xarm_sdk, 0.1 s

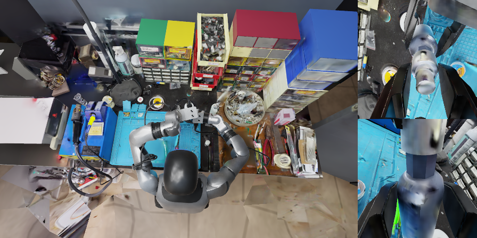R 344 9 102, 20 96 -20, 88 -8 47, 43. L 315 20 160, 43 -19 -88, -89 -26 -38, 28. Camera -30 11 1007, 36 2 -93, 5 -100 0
right.set_servo_cartesian([344.2, 9.3, 102.3, 113.8, -59.5, 147.7])
right.set_gripper_position(444)
left.set_servo_cartesian([315.2, 19.5, 160.5, -156.5, -16.3, -80.9])
left.set_gripper_position(291)

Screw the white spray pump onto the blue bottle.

right.set_servo_cartesian([344.7, 9.2, 102.9, 113.7, -59.4, 147.8])
right.set_gripper_position(267)
left.set_servo_cartesian([322.5, 16.7, 146.5, -156.8, -16.4, -80.6])
left.set_gripper_position(232)
